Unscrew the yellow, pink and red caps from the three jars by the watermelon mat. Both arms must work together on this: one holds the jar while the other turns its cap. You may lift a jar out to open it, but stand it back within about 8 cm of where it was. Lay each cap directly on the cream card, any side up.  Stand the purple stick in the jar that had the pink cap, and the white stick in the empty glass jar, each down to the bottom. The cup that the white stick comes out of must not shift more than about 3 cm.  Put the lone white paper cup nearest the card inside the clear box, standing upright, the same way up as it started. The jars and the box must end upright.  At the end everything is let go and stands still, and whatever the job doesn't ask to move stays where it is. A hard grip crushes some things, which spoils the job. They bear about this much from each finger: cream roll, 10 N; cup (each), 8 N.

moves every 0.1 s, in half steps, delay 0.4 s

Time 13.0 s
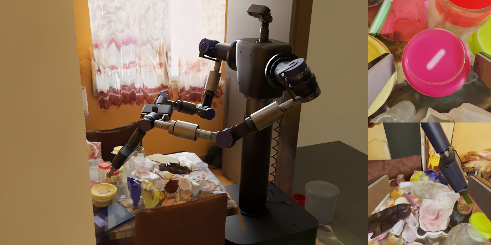C520 R463665690486520403401499514080e540688807 L418710652447583518532500595075e546654622

L500500500500500500490
L500500500500500500490
L500500500500500500495
L500500500500500500495
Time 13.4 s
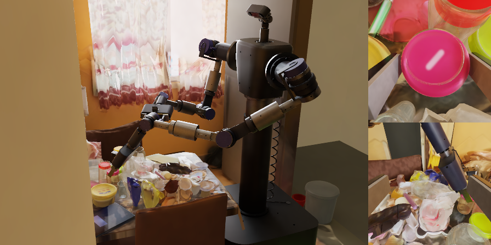C520 R463665690486520403401499514080e540688807 L418710652447583518532500595061e546654622

L500500500500500500495
L500500500500500500505
hold
hold
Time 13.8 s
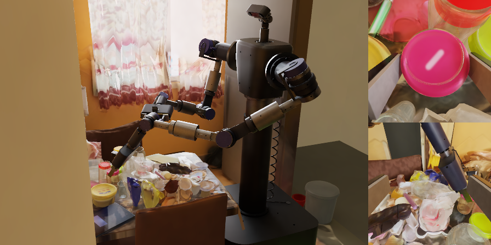C520 R463665690486520403401499514080e540688807 L418710652447583518532500595059e546654622

L500490500
L500480500
L500458500
L500440500
L504416501
L508398503
L512390507
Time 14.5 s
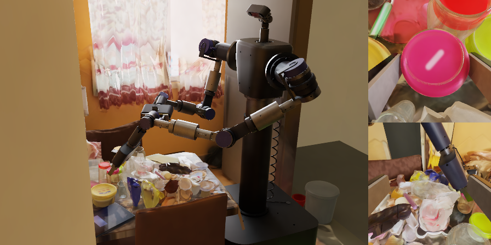C520 R463665690486520403401499514080e540688807 L419707653447583518532500595059e545654621

L520388509
L556414529e503504491
L589440549e523530496
L609470558
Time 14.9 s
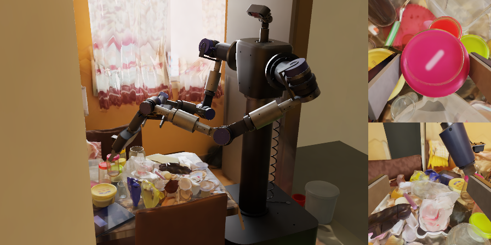C520 R463665690486520403401499514080e540688807 L420688654447583518533500595059e543651620

L615488563
L612496562
L608494560
L576496542e523522502
